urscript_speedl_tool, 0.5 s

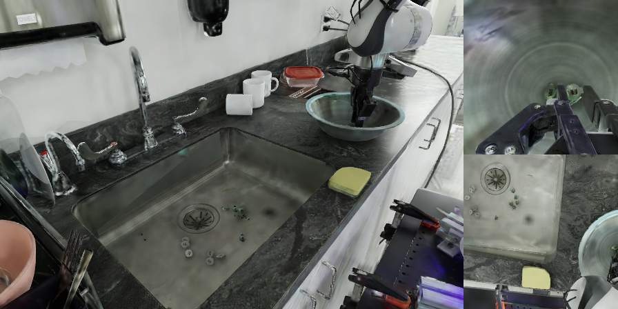R 362 388 813, 0 100 0, 0 0 -100, 21. Camera 572, -2 52 86, 100 3 0

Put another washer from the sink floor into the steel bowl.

speedl(in_tool([-0.005, 0.003, -0.026, 0.00, 0.00, 0.00]), a=5)
rq_move(135)
